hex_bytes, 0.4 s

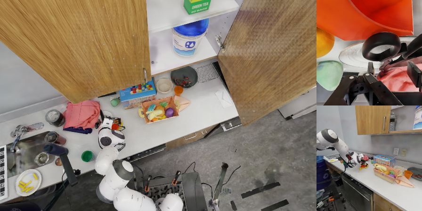R -452 1316 445, -34 66 67, -89 1 -46, 58. Camera 1356, 0 92 39, 100 0 0

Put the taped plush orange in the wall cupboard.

7FD7FE7FE7FD80A7F959B
